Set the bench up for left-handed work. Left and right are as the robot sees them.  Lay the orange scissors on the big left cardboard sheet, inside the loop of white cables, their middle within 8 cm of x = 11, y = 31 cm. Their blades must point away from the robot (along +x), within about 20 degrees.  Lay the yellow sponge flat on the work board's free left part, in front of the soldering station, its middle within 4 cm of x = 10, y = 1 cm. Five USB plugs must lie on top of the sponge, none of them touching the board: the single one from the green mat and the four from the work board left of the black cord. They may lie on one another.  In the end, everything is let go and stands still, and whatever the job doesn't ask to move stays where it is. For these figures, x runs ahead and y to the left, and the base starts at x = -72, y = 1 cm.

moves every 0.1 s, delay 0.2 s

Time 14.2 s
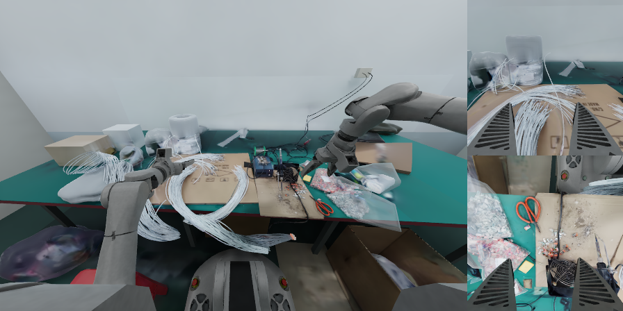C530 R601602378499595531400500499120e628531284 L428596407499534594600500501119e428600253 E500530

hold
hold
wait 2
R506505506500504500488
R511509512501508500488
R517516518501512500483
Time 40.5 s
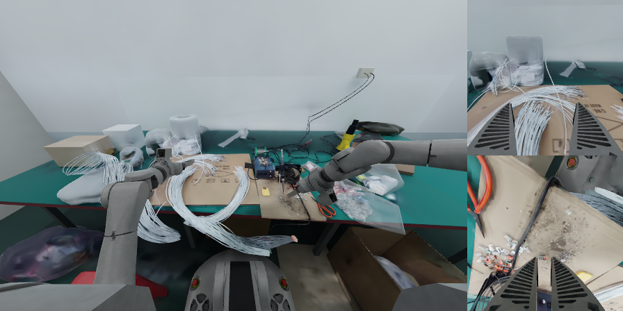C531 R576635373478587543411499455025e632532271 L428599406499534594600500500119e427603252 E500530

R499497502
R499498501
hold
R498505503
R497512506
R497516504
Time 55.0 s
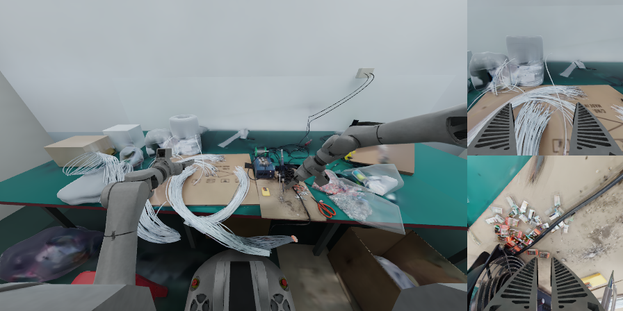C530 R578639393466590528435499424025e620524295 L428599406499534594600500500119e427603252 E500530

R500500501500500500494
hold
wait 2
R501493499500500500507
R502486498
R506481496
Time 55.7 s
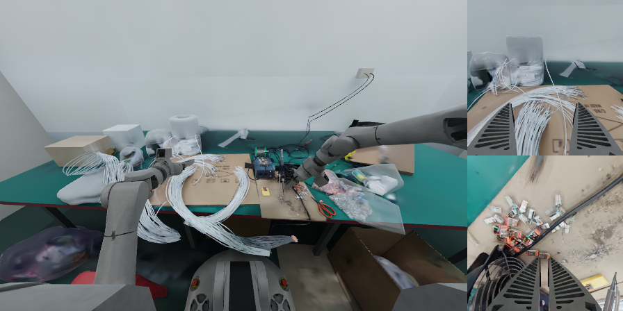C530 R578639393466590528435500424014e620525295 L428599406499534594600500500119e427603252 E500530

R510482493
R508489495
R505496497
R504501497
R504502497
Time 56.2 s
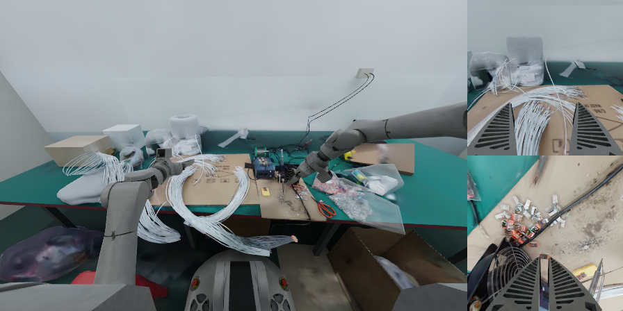C530 R579632392465589529435499424014e622521293 L428599406499534594600500500119e427603252 E500530

R504502497
R504502497
R502501498
hold
hold
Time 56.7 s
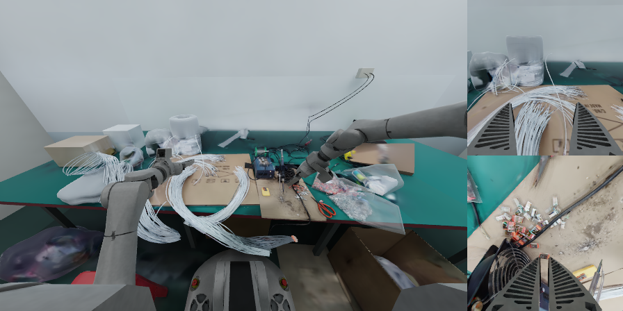C530 R579632392466590529435499424014e622521292 L428599406499534594600500500119e427603252 E500530

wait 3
R499494492500504500500
R498488484500507500500
R494480479501511502500
R493476477502512502500
R490476475501513502500
R486476476501513501500
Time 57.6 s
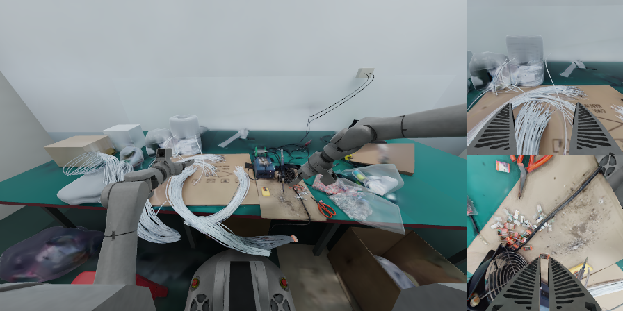C530 R578628384469590532427500432014e626519285 L428599406499534594600500500119e427603252 E500530

R481479479501514501500
R476480481501514501500
R471486487501514500500
R467491492500514500500
R464498500501514500500
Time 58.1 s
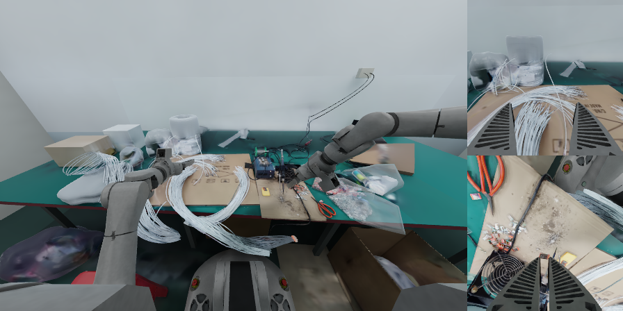C530 R570619372477589540412499452014e630520276 L428599406499534594600500500119e427603252 E500530

R465505503500513500500
R467513508500512500500
R470518514500512500500
R474523516499510500500
R480524518498509499500
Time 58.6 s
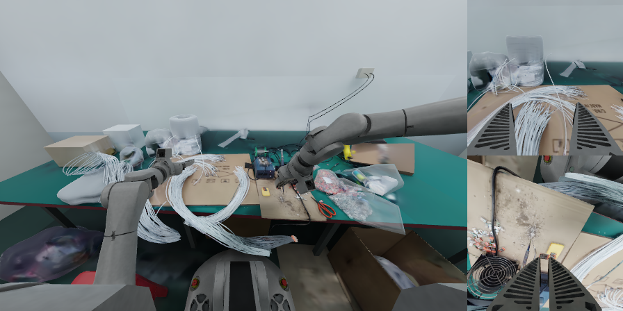C530 R554619374488589544403499474014e625516287 L428599406499534594600500500119e427603252 E500530

R489516512499506499500
R492512509499503500500
R493511510499504501500
R492511510500504501500
R493511508
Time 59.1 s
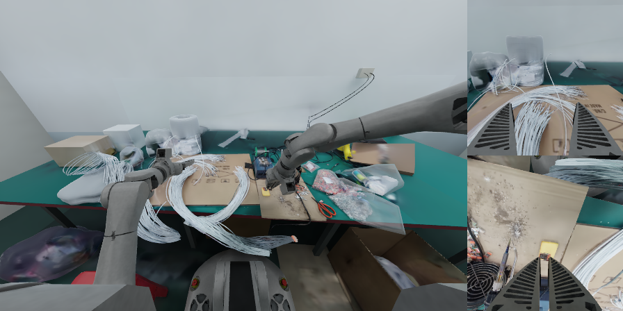C530 R547627380493590544401500485014e616517299 L428599406499534594600500500119e427603252 E500530

R495510507500502500500
R495509507500503500500
R496506505
R498506504
R498506504
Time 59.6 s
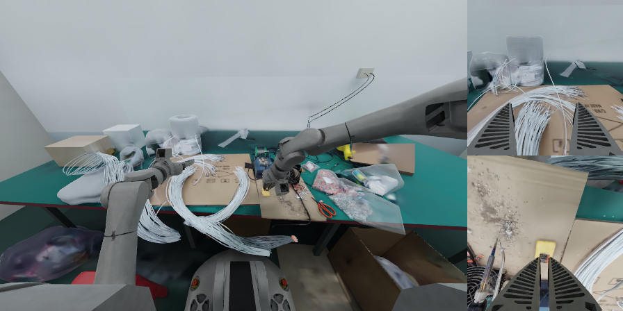C530 R545632383495590544401500488014e613519303 L428599406499534594600500500119e427603252 E500530

R497506504
R497504504
R498504505
R498504505
R498504505
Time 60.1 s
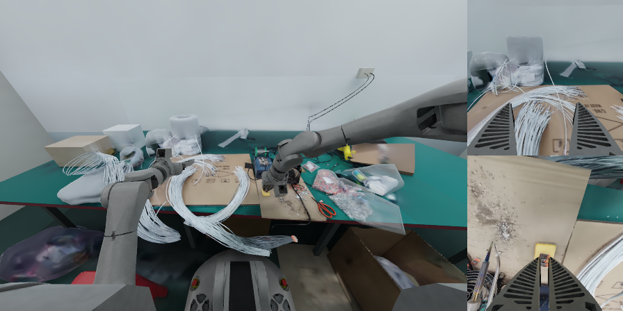C530 R545635384495590543401500489015e611521305 L428599406499534594600500500119e427603252 E500530

R498502504500501501514
R498500503500501501511
R498499502500500501506
R498500501
hold
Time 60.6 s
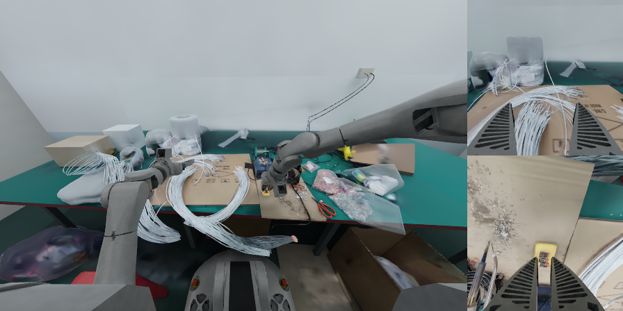C530 R545636385495590544401500489024e611522305 L428599406499534594600500500119e427603252 E500530

hold
hold
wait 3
R501491496
R502481492501499500500
R509468484503495500500
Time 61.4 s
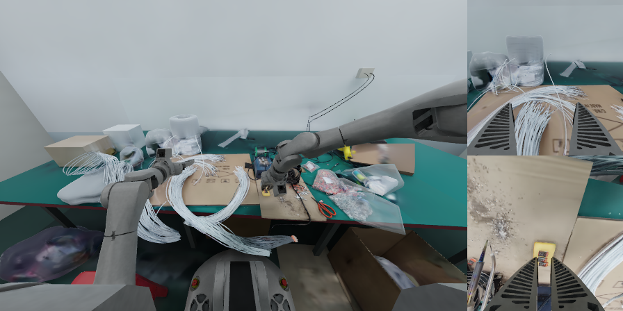C530 R545636385494590543401499489024e612521304 L428599406499534594600500500119e427603252 E500530

R516461476505491500500
R522463477506490501500
R522466481506489502500
R527475488505488502500
R531481493505487502500
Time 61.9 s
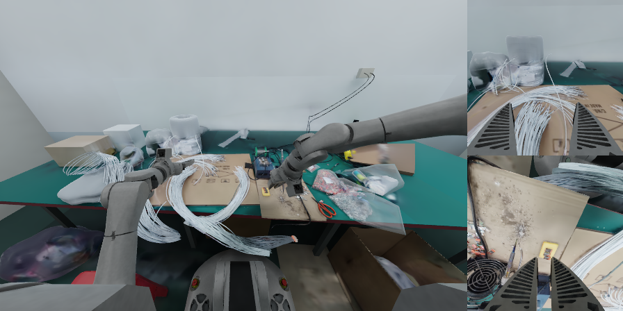C530 R551622375488587547403500476024e623518289 L428599406499534594600500500119e427603252 E500530

R534490499505487502500
R535495503505487502500
R536502509504488502500
R534506511502488502500
R532511514502489502500
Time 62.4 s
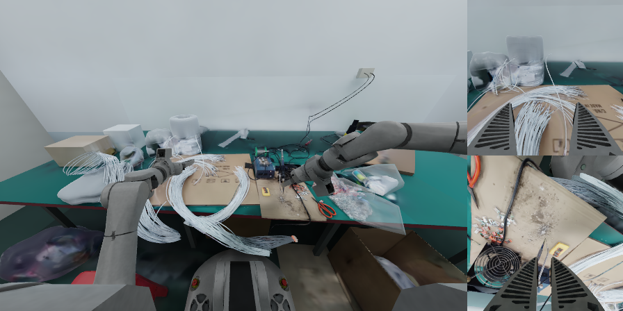C530 R566616373473582550412500452024e632526267 L428599406499534594600500500119e427603252 E500530

R530514517502490501500
R524517520502491502500e499489513
R521519522501490501500e497483522
R518510529503491500500
R513514522502493500500
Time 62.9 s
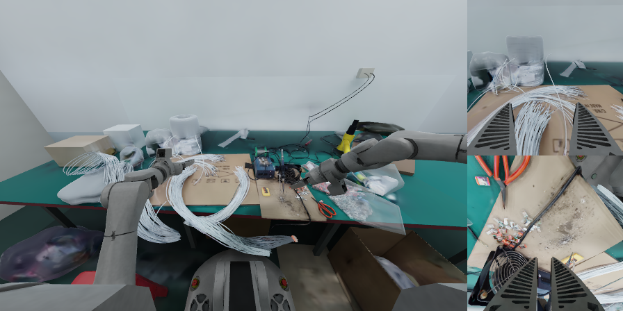C530 R580624380461580545423498437024e633528265 L428599406499534594600500500119e427603252 E500530

R507514510500496499500
R504509507500497499500
R502507508501497500500
R503508509501497500500e496494513
R502509508e495494514
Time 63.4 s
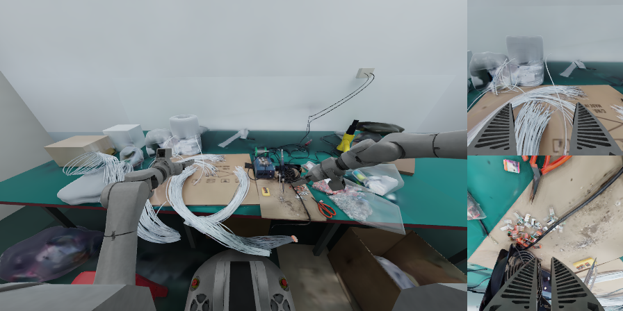C530 R585628388457579543428499430024e631525275 L428599406499534594600500500119e427603252 E500530

R500503507
R499503505501498500500
R499505504
R499505505
R498503503
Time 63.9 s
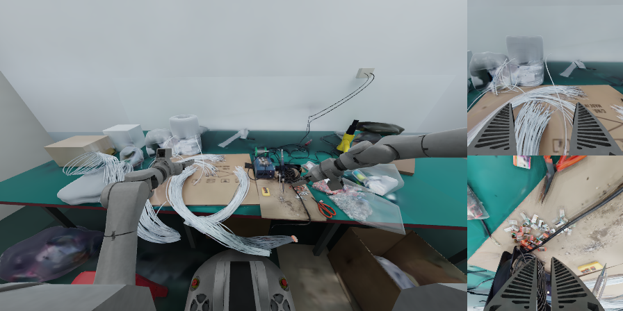C530 R587631391456579542430500428024e629524279 L428599406499534594600500500119e427603252 E500530

R497502503500499501500
R496503503
R497504503
R497504503
R497502503
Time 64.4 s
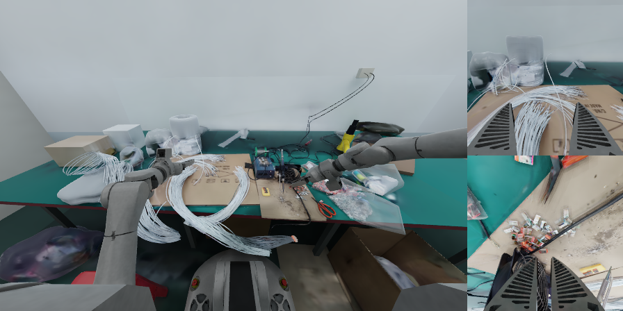C530 R586633392455579542431499428024e628525281 L428599406499534594600500500119e427603252 E500530

R497501502
R498499503
R499498503
R499498502
R498498502
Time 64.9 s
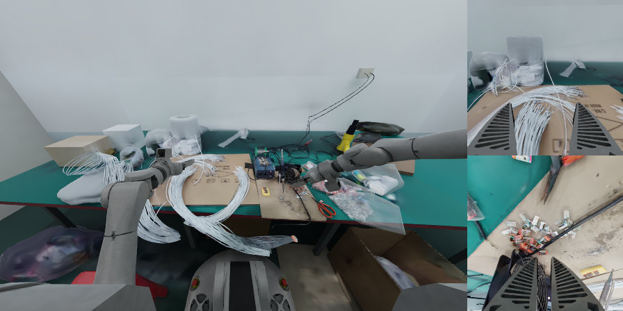C530 R586635392455579541431499428024e628526282 L428599406499534594600500500119e427603252 E500530

R499499502
hold
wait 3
R498505502500498500500
R497510504500496500500
R496512503500497500500
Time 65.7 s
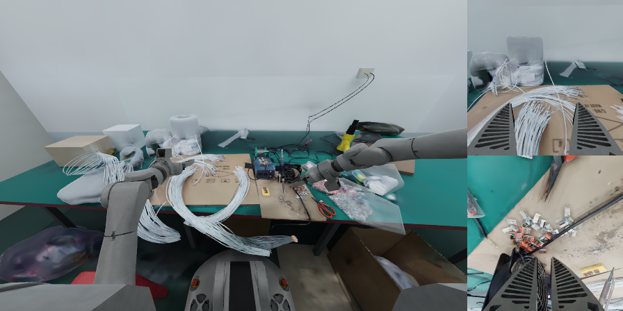C530 R585634393455579542431499427024e628526283 L428599406499534594600500500119e427603252 E500530

R496513501
R496510501
R497508502
R498505501500499500486
R499503500500499500486
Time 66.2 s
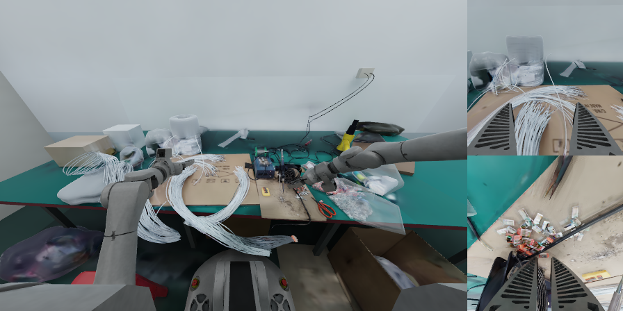C530 R584639395454579541434500425024e626528286 L428599406499534594600500500119e427603252 E500530

R500501499500500500494
hold
hold
R500501498
R502494497
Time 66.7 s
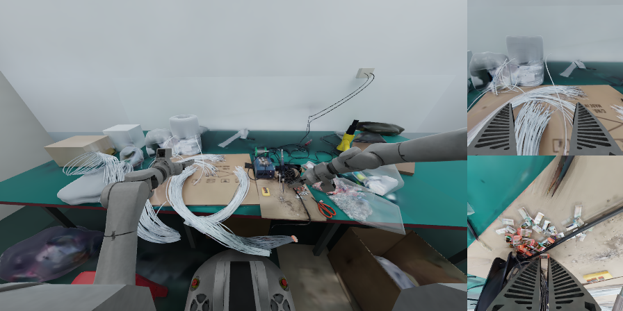C530 R583639395453578541434500425012e626528286 L428599406499534594600500500119e427603252 E500530

R503486496
R509482492
R512481490
R510488494
R504495498
R502501498
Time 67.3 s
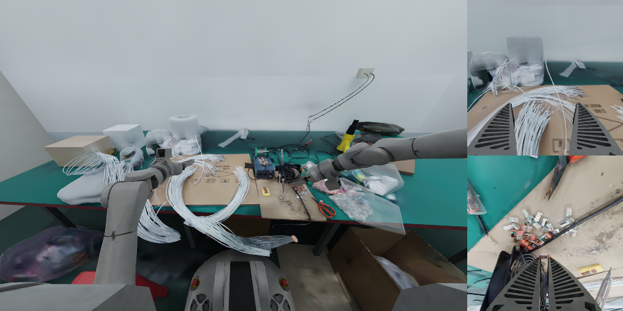C530 R586633393453578541434500425012e628526282 L428599406499534594600500500119e427603252 E500530

R502502498
R502502498
R502502498
R502502498
hold
hold
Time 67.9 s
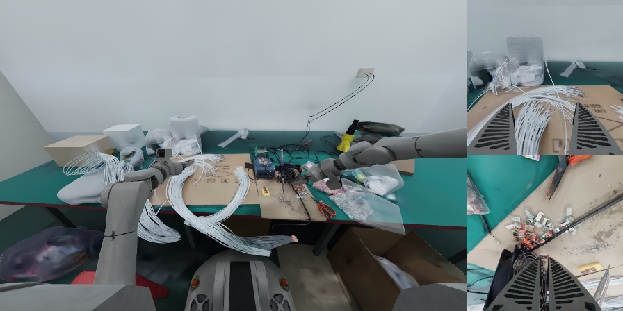C530 R586632392453578541434500425012e628525281 L428599406499534594600500500119e427603252 E500530

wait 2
R496494493499503499500
R492488486498507498500
R487479482499511498500
R483475480499513499500
R479473479498514499500
R478474480498514499500
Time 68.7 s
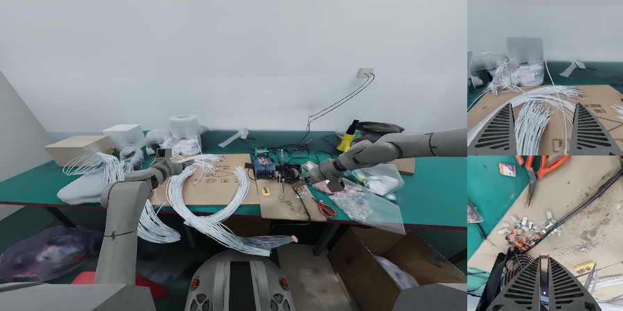C530 R584629385461581543426500433012e631523275 L428599406499534594600500500119e427603252 E500530

R476477479498514499500
R475480479498514499500
R470483484497514499500
R467485488497514498500e494477520
R465494495497514498500
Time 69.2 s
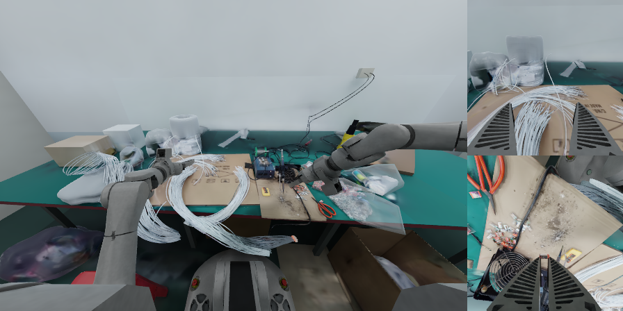C530 R573619374475584548411499455012e632521268 L428599406499534594600500500119e427603252 E500530

R464499501498515498500
R465510506499516499500
R467518507500515500500
R471526507503514500500
R475528506505513500500
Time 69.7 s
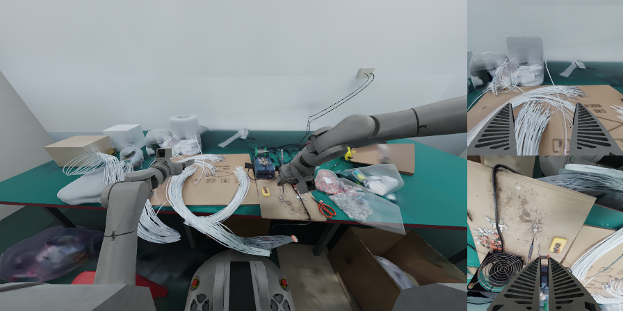C530 R556616375490586550402500482012e626513284 L428599406499534594600500500119e427603252 E500530

R483522500502508501500
R488518498502506501500
R490516502504507501500
R490516502504505501500
R492515501503504500500
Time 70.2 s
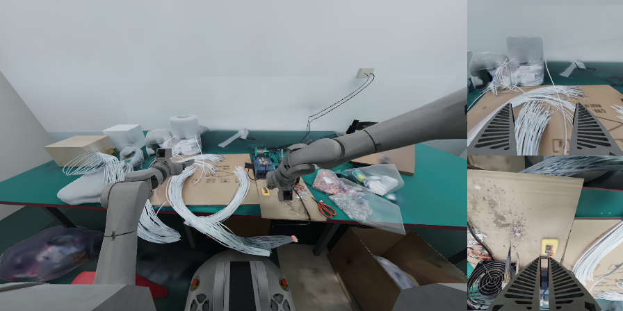C530 R548625378499582557400500499012e618517297 L428599406499534594600500500119e427603252 E500530

R494513502503503500500
R495512503502502500500
R498508503
R499506504
R499505505501502501500
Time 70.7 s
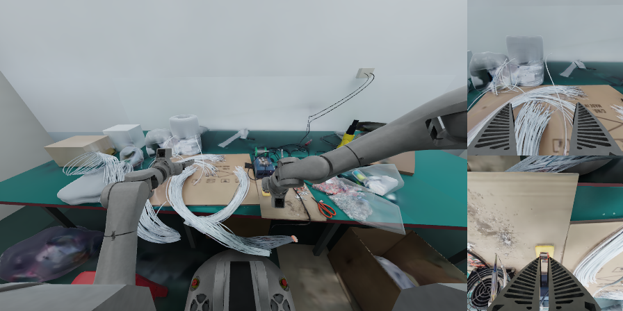C530 R545632379502579561400500503012e614523303 L428599406499534594600500500119e427603252 E500530

R498505504
R498504504
R499504504e495498505
R499504505e495497505
R500503504
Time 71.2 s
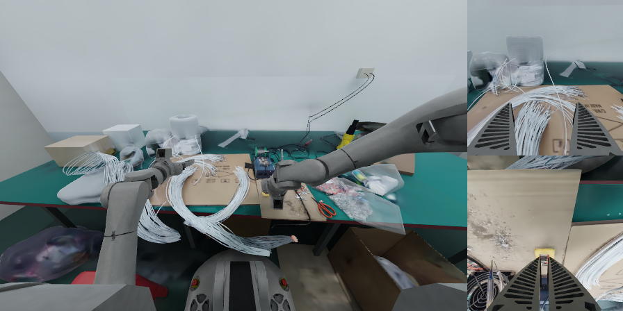C530 R545634380503579561400500505012e612525304 L428599406499534594600500500119e427603252 E500530

R500501504501501500513
R501501501500501500513
R502502500500501500508
R502502500
R502501500
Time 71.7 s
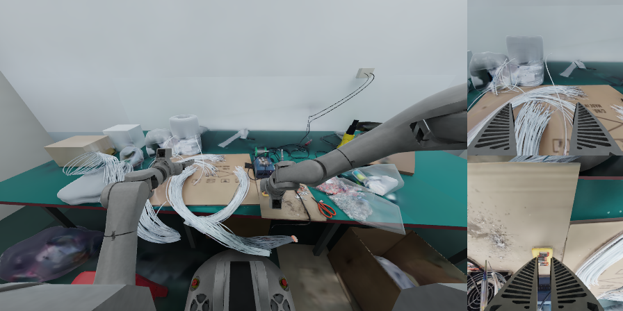C530 R544635381502579562400500504023e611524305 L428599406499534594600500500119e427603252 E500530

hold
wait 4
R500494495
R501487491498500500500
R504481485494503501500
R508479481490505501500
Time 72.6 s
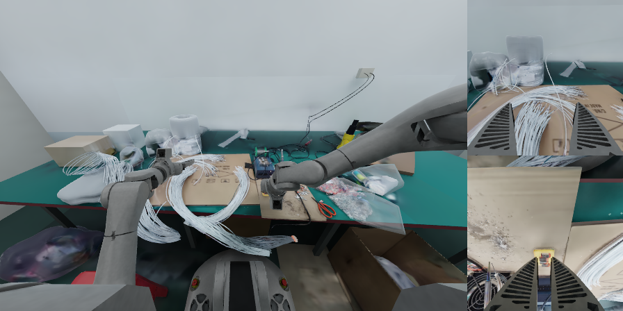C530 R545635380503579561400500506024e612523304 L428599406499534594600500500119e427603252 E500530

R513480480488507502494
R518482480487509502494
R523484482488510502500
R526486486491510503500e511486485
R529491490494510503500e512489483
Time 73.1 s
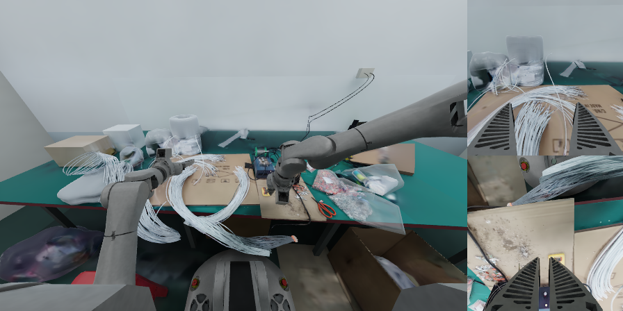C530 R552628368508590543402500519017e616517299 L428599406499534594600500500119e427603252 E500530

R530492494495511502500
R532495496496511502500
R534498497497511501500
R534500499498512501500
R533501501498512502500
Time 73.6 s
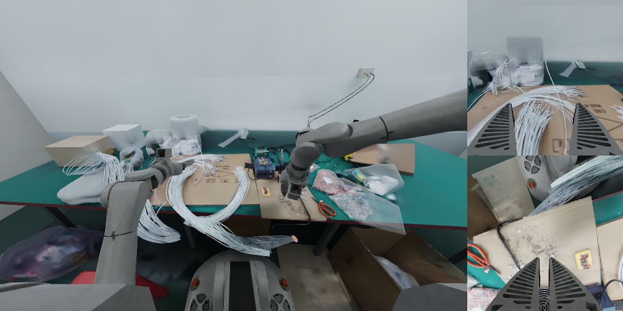C530 R568626363512595530407500538017e622514292 L428599406499534594600500500119e427603252 E500530

R534502503498511502500
R534502504499511502500e505497490
R534503505499511501500e504496492
R532499511500510501500
R532502509499510502500
